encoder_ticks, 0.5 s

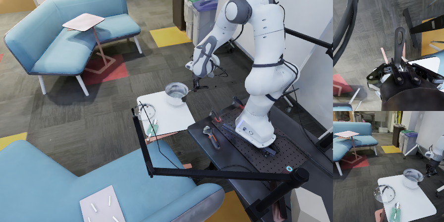R joints -7 35 6 -136 -12 170 -55, 480 9 102, 0 2 -100, -89 46 1, 24. Camera -330 743 1057, 57 -34 -75, -52 -86 0
1963,2446,2114,503,1910,3979,1424,24

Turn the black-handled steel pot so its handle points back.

2102,2409,2061,402,2034,4050,1693,0
